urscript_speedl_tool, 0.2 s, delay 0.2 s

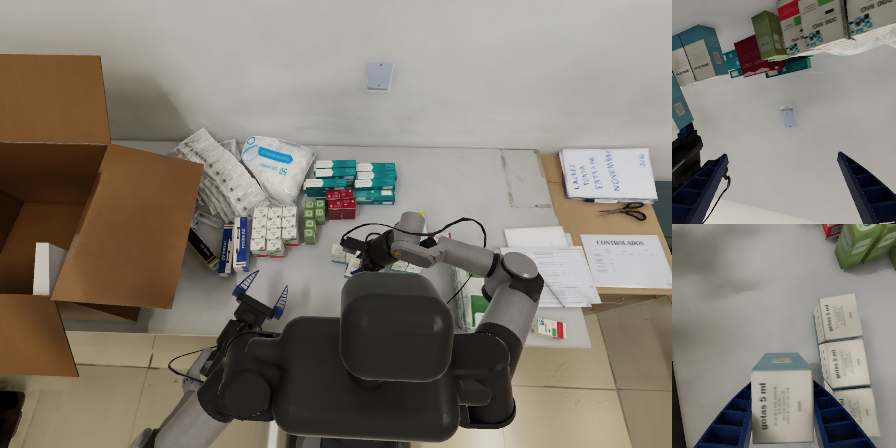R 53 1079 332, -46 89 1, 25 12 96, 41. L -212 1031 272, 41 15 90, -88 -20 43, 96. Camera 1218, -1 91 41, 100 1 0

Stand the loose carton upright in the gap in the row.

speedl(in_tool([-0.060, 0.011, -0.010, -0.05, -0.05, -0.09]), a=5) # right
rq_move(167) # right
speedl(in_tool([0.000, 0.000, 0.000, 0.00, 0.00, 0.00]), a=5) # left
rq_move(15) # left
